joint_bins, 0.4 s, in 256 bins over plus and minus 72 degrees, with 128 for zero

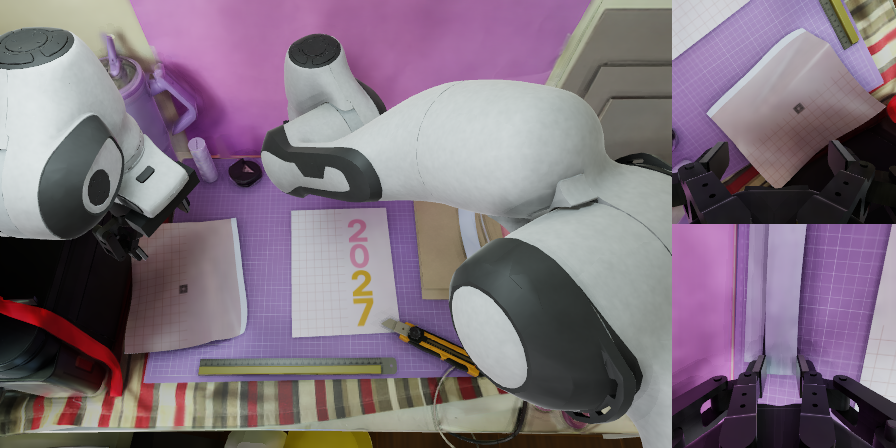R joints 22 51 7 -82 -12 139 72, 665 45 31, 12 2 -99, -98 -14 -12, 26. L joints 20 -7 -26 -144 -4 138 72, 449 261 176, 0 0 -100, -87 50 0, 85. Camera 154 2 757, 47 0 -88, 2 -100 1

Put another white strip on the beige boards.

128 127 128 128 128 127 128 0 128 128 128 128 128 128 128 255
